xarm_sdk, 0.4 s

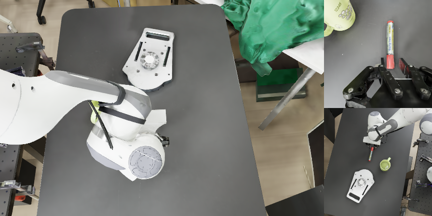R 553 -131 37, -1 48 -88, 100 1 -1, 38. Camera 577 -449 910, 3 44 -90, 100 -6 1
arm.set_servo_cartesian([553.0, -130.5, 36.6, -179.4, -28.5, 90.5])
arm.set_gripper_position(371)

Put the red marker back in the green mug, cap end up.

arm.set_servo_cartesian([555.9, -128.2, 24.2, -179.6, -27.9, 91.5])
arm.set_gripper_position(368)
